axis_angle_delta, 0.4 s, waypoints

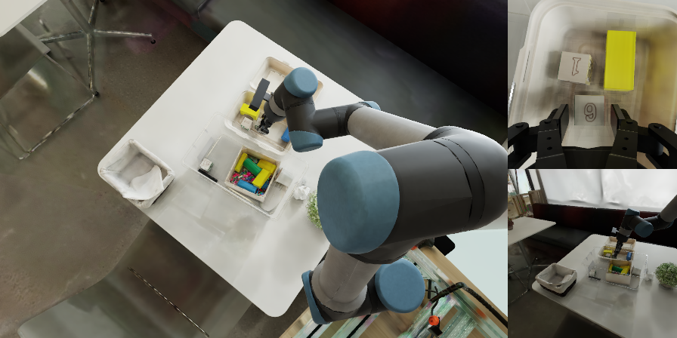R 552 -79 42, 23 19 -96, 49 -87 -6, 42. Camera 274 197 945, 19 -16 -97, -64 -77 0

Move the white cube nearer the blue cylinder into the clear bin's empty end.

position: 0.2 0.1 0.1; rotation: -0.81 -0.38 0.45 0.2; gripper: 4.2
